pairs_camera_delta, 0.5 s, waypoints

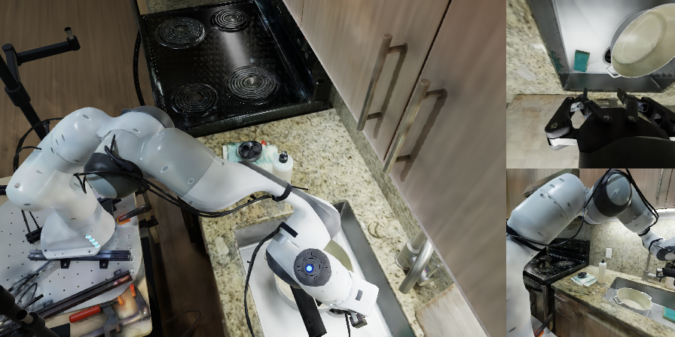R 253 337 1024, 41 46 79, -28 -76 59, 71. Camera 1149, 0 -60 -80

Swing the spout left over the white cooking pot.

position x=+72 y=-62 z=-111 rotation rx=-6.1 ry=+11.0 rz=-21.6 grip=-1
